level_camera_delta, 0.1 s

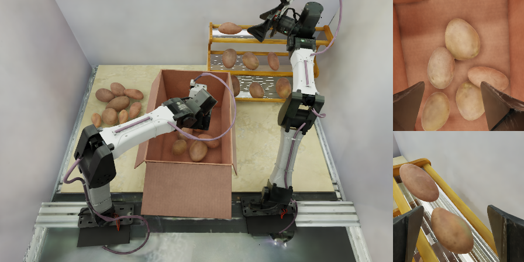R 242 520 775, -80 -2 61, 61 -8 79, 88. L -10 713 436, 6 76 64, 99 5 -15, 77. Camera 859, 1 88 48, 100 -1 0

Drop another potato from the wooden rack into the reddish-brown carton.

R495529508493499502501 L470429520510481508501
